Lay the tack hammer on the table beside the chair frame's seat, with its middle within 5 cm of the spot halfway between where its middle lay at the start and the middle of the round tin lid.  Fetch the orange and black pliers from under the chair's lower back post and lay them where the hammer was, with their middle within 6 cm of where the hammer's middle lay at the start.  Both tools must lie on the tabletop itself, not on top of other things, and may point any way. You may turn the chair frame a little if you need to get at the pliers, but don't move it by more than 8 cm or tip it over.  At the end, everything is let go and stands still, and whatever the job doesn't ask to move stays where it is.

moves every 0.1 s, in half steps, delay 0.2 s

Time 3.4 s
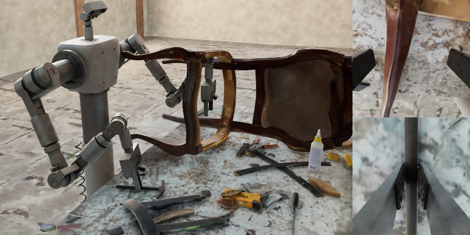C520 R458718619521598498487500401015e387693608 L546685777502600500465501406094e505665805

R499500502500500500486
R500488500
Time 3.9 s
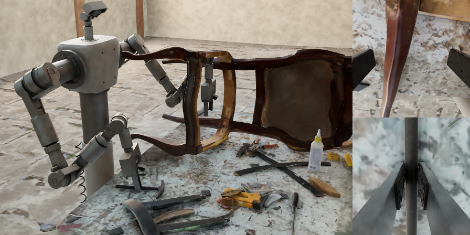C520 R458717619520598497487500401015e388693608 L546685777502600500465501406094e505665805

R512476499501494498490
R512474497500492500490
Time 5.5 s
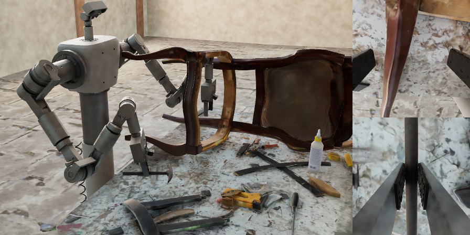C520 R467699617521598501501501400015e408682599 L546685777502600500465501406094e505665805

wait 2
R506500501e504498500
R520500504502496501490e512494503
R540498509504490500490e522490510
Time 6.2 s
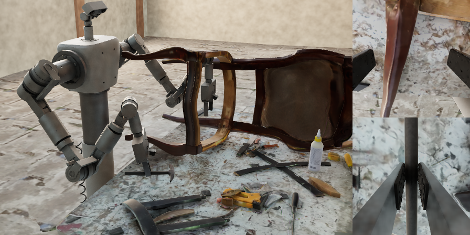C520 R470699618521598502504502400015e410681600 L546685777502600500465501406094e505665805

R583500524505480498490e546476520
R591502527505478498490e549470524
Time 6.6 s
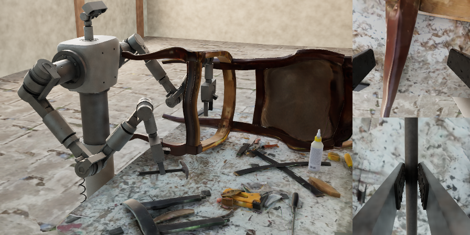C520 R486699622521597509518505402015e418677604 L546685777502600500465501406094e505665805

R597506539502472496490e554458531
R593510542501470498490e553456533
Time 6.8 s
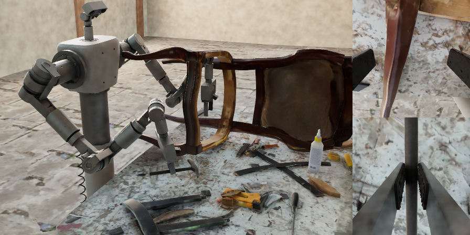C520 R500700626519597513530507405015e426672607 L546685777502600500465501406094e505665805

R588514544500470500490e553452533
R580514542499470497490e547452532
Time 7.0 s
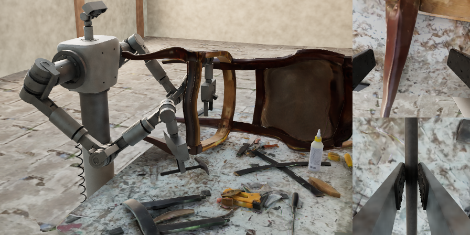C520 R508701629519597515538507408015e430668610 L546685777502600500465501406094e505665805

R569516542497470497490e543454532
R559518539496472498490e539454531
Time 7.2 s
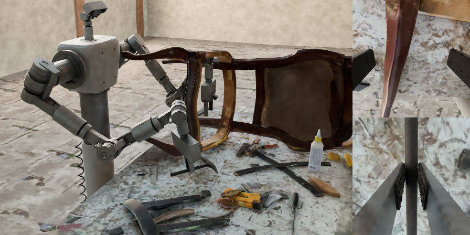C520 R517703634517597517549507413015e436663613 L546685777502600500465501406094e505665805

R549518537496474500490e534454531
R540518533494476499490e531460529
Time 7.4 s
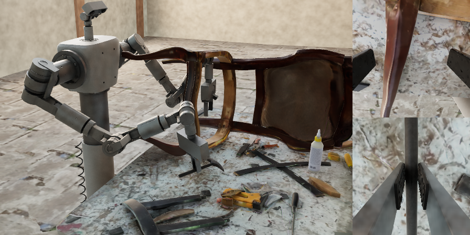C520 R525706639516597518561505421015e441657618 L546685777502600500465501406094e505665805

R531516529495480498490e524466524
R523512523496484498490e518472519
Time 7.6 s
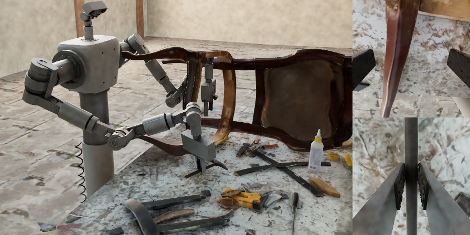C520 R529708642515597517566503425015e444654620 L546685777502600500465501406094e505665805

R515508515497488501490e516476514
R509504510497492501490e509484509
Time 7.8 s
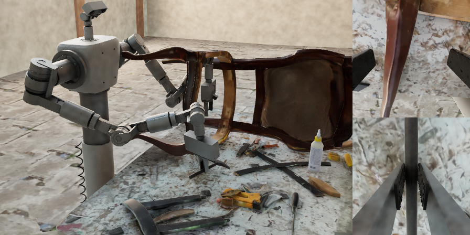C520 R532710645514598516573501431015e446650623 L546685777502600500465501406094e505665805

R505500504e503494503
hold
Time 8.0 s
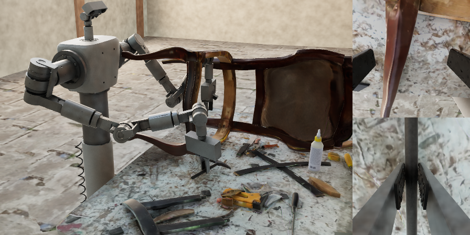C520 R533710646513598516574501433015e447649623 L546685777502600500465501406094e505665805

hold
hold
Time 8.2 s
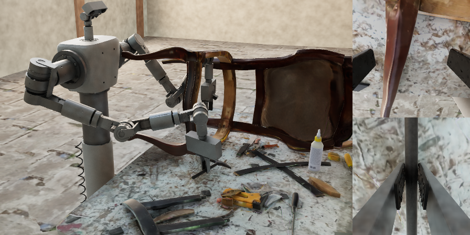C520 R533710646513598516575501434015e448648624 L546685777502600500465501406094e505665805

hold
R494506508
R486512516
R490510513
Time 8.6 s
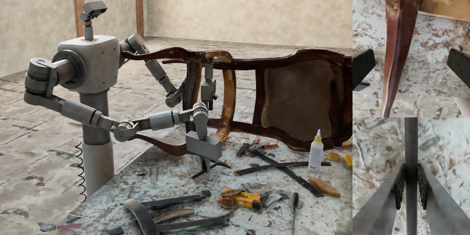C520 R534710647513598516575501434015e447648624 L546685777502600500465501406094e505665805

R490510513
R486512518503502499490
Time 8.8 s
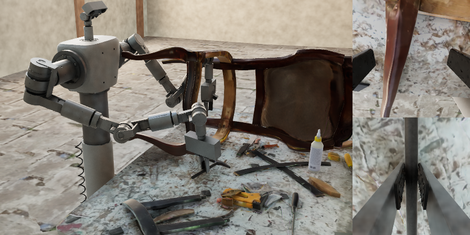C520 R532712648513598516575501434015e446650625 L546685777502600500465501406094e505665805

R488510512
R488512512
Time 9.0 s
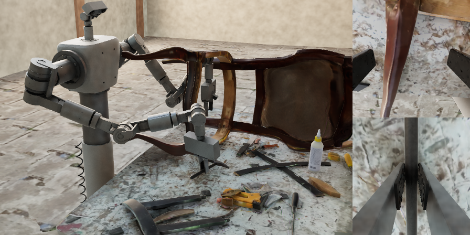C520 R532712650514598516575500434015e446652625 L546685777502600500465501406094e505665805

R486512518
R490508513
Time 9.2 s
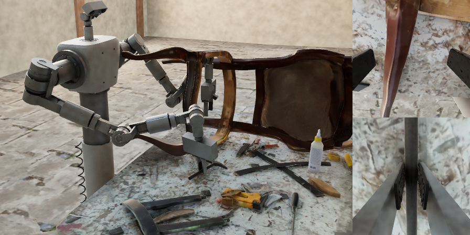C520 R530714651514598517575501433015e444654626 L546685777502600500465501406094e505665805

R488510512
R486514516
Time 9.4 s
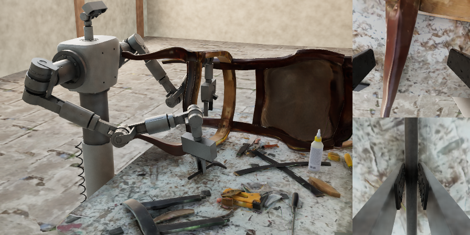C520 R528715653514598517575501433015e443656627 L546685777502600500465501406094e505665805

R490510513
R492506508
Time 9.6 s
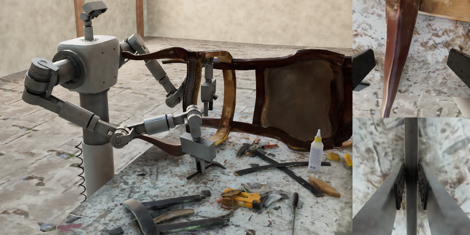C520 R528716654514598517574501433015e442657627 L546685777502600500465501406094e505665805

R492506508
R496504505
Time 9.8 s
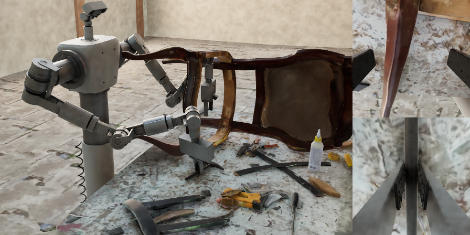C520 R526717655514598517575501433015e441658628 L546685777502600500465501406094e505665805

hold
R500500500500500500524
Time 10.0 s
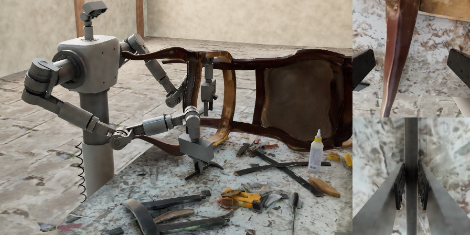C520 R526718656514598517575501433015e441658628 L546685777502600500465501406094e505665805

R500500500500500500524
R500500500500500500512
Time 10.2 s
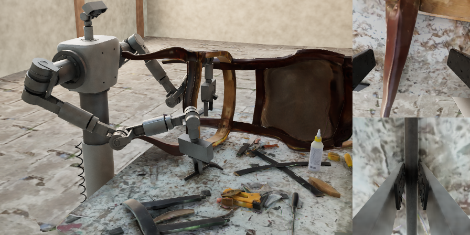C520 R526717656514598517575501433026e441659629 L546685777502600500465501406094e505665805

hold
hold
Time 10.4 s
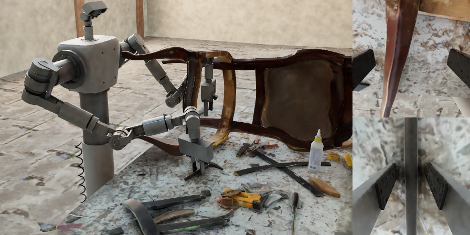C520 R526717656514598517575501433038e441659629 L546685777502600500465501406094e505665805

hold
R500488500
R500476500
R500478500
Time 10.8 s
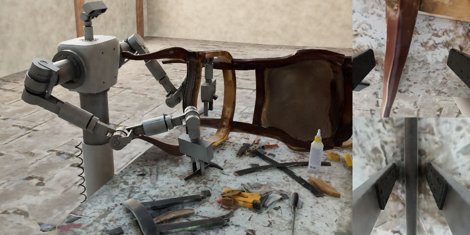C520 R526717656514598517575501433038e441658629 L546685777502600500465501406094e505665805

R503480497
R508478492
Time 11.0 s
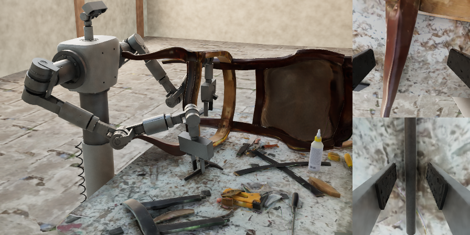C520 R526714656514598517575501433038e441658628 L546685777502600500465501406094e505665805

R509476489
R509476489
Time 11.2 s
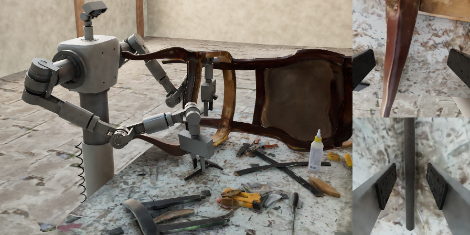C520 R527712656514598517575501433038e442657628 L546685777502600500465501406094e505665805

R509476489
R508474488
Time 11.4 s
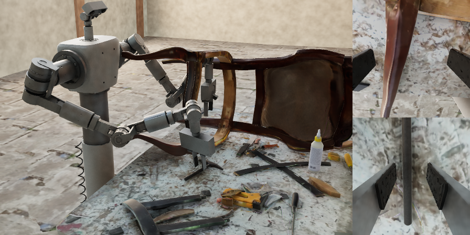C520 R528709655514597517575501434038e443655628 L546685777502600500465501406094e505665805

R507478490
R504490495
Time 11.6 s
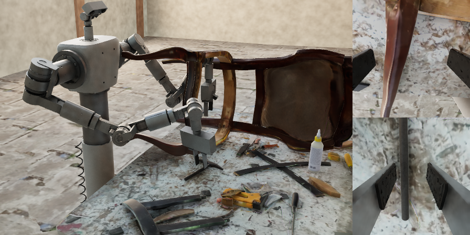C520 R529707654514597517575501434038e444653627 L546685777502600500465501406094e505665805

hold
hold
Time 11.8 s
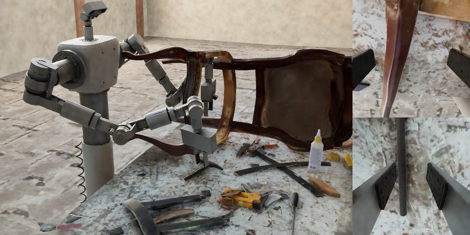C520 R529705653514597517575501434038e445652626 L546685777502600500465501406094e505665805

hold
R507498479502504496500e498504486
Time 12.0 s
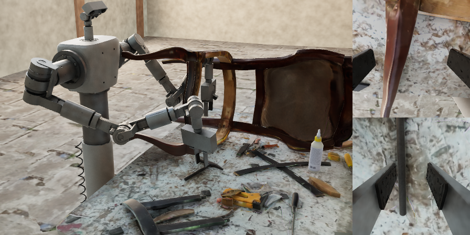C520 R529705653514597517575501434038e445652626 L546685777502600500465501406094e505665805

R527490420508512486500e484520447
R542478341514524473500e464538403
R538464267512536464500e440552370
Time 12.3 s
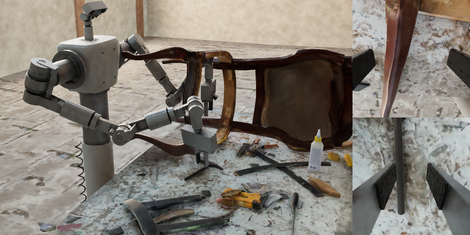C520 R531704649517597519573500432038e444653623 L546685777502600500465501406094e505665805

R515446216506540457500e417554353
R484430197499540453500e399548354
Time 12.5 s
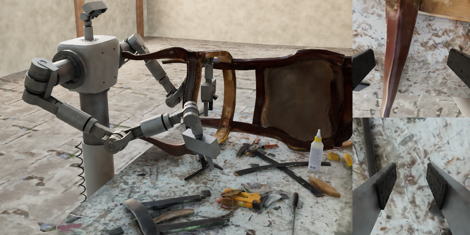C520 R536700629531593521565495424038e440658611 L546685777502600500465501406094e505665805

R453420218490536458500e394536370
R442424277486528467500e409522400
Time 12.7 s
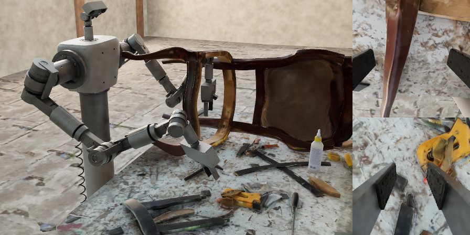C520 R537693598550585516552486415038e430663596 L546685777502600500465501406094e505665805

R456448362488516482500e442510439
R482482448496506494500e477502477
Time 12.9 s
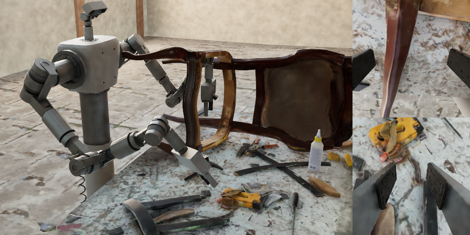C520 R531684569563577505537476411038e420666583 L546685777502600500465501406094e505665805

R497498492
hold
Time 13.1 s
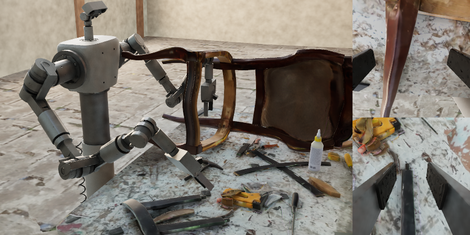C520 R528679557567574500532471410038e415667578 L546685777502600500465501406094e505665805

hold
hold
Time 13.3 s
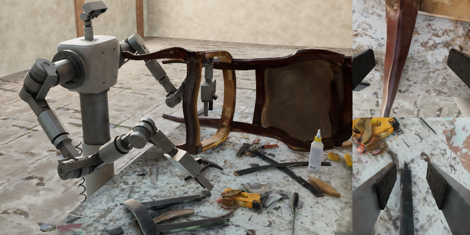C520 R527679557568574500532471410038e414667578 L546685777502600500465501406094e505665805

L507504490498494495500e497504497
L523512464491482485500e483516488
L541516433484466473500e470530478
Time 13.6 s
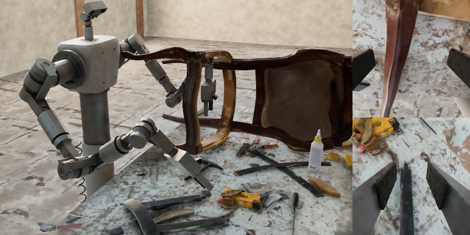C520 R527679557568574500532471410038e414667578 L546685776503600500466501406094e505665804

L554512413475456463500e458540472
L558500403467454457500e448544468
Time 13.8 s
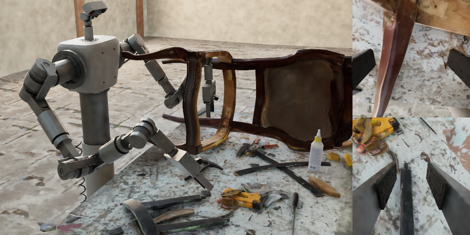C520 R527679557568574500532471410038e414667578 L550687771511599496476499403094e502667803

L555482406461454459500e447544467
L546468417461460465500e450536469
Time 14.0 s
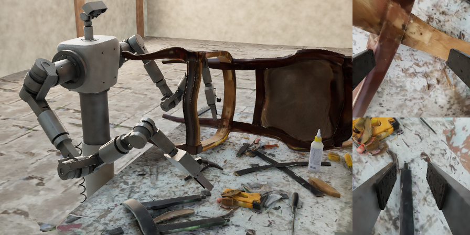C520 R527679557568574500532471410038e414667578 L556687761527596489493491401094e498671800

L534464439467470472500e459528475
L517474466480482482500e473516486
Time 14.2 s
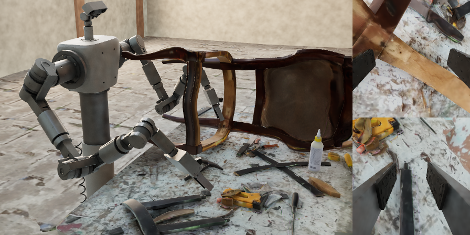C520 R527679557568574500532471410038e414667578 L562685751544588482508476403094e492676797

L505490489494494495500e491506496
hold
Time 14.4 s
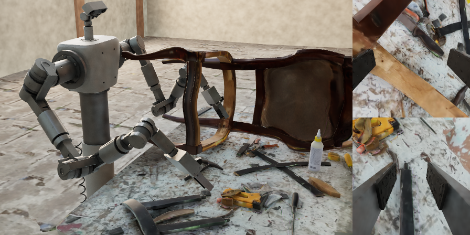C520 R527679557568574500532471410038e414667578 L566681745555580477515463408094e488678794

hold
hold
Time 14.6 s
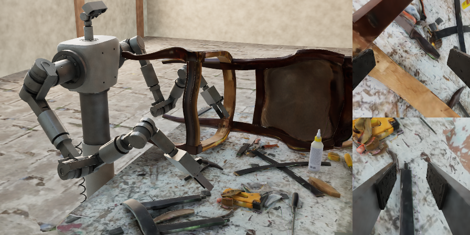C520 R527679557568574500532471410038e414667578 L566680745555580477516463409094e487679794

hold
L503502497e500500500
L514508489503498499500e503498497
L527516479505496498500e509492491
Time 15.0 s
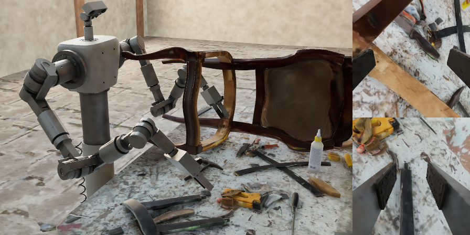C520 R527679557568574500532471410038e414667578 L566681745555580477516463409094e488679794

L540520470508494497500e513488486
L549526465509492495500e517482481
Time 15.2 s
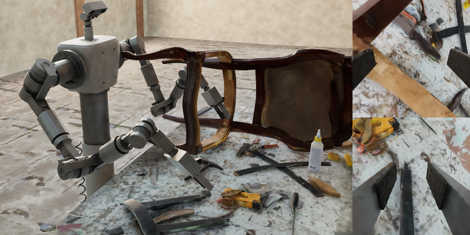C520 R527679557568574500532471410038e414667578 L568682743556580479516464408094e488678793

L555530459511490494500e521480478
L563534458514490493500e525474474
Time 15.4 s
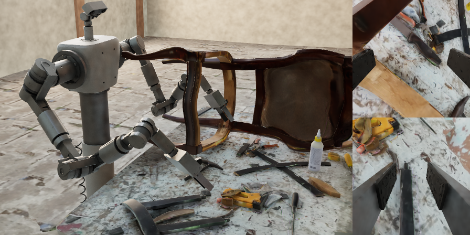C520 R527679557568574500532471410038e414667578 L574686739558580484519467407094e490676791

L566534459516492489500e523472473
L567536462519494487500e523472473
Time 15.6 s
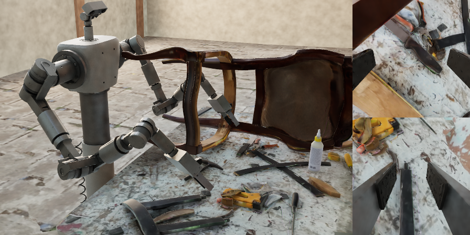C520 R527679557568574500532471410038e414667578 L579689735560580489522471407094e492674789

L566536464520496485500e523470473
L567532468518498484500e523468473
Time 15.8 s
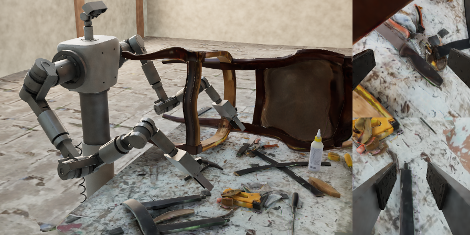C520 R527679557568574500532471410038e414667578 L586693731563577496523476406094e494671786

L563530476518498484500e523468473
L561526481519500482500e520468474
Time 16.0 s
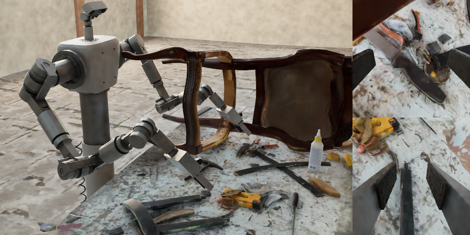C520 R527679557568574500532471410038e414667578 L595698727569573504523483404094e498667783

L557520486519502482500e518470475
L550516492517504486500e517472477
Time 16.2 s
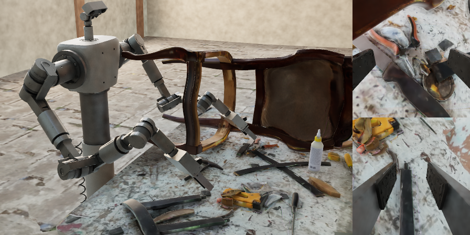C520 R527679557568574500532471410038e414667578 L600701725572569508523487404094e499665780

L543512493516504489500e513474480
L535510496511502490500e512478483
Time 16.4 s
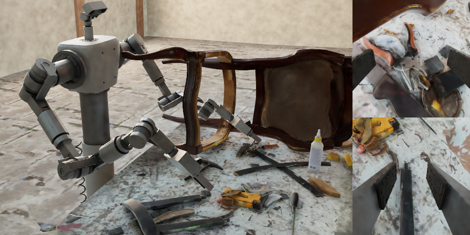C520 R527679557568574500532471410038e414667578 L606703724576564512521492403094e501662778

L525504498509502491500e509486491
L513502501506502496500e504492495
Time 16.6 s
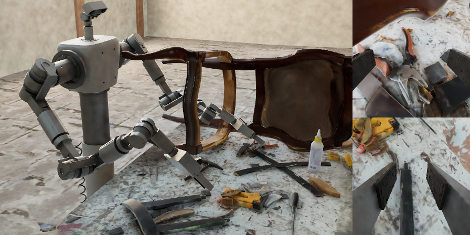C520 R527679557568574500532471410038e414667578 L612705723579559515520497402094e503659776

L504500500e501498498
hold
